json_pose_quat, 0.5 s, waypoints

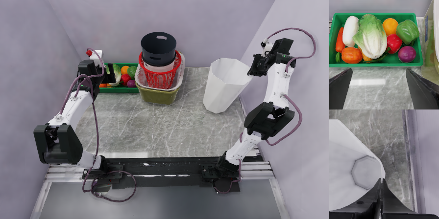R 457 -470 282, 71 -3 -70, -13 -99 -8, 2. L 464 309 255, 93 1 -37, 1 -100 0, 89. Camera -124 6 864, 51 -2 -86, -1 -100 2
{"right": {"position": [0.457, -0.470, 0.282], "rotation": [0.013, -0.920, 0.075, -0.386], "gripper": 0.002}, "left": {"position": [0.464, 0.309, 0.255], "rotation": [0.002, -0.827, -0.002, -0.562], "gripper": 0.089}}

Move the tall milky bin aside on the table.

{"right": {"position": [0.468, -0.483, 0.281], "rotation": [0.001, -0.904, 0.087, -0.419], "gripper": 0.000}}
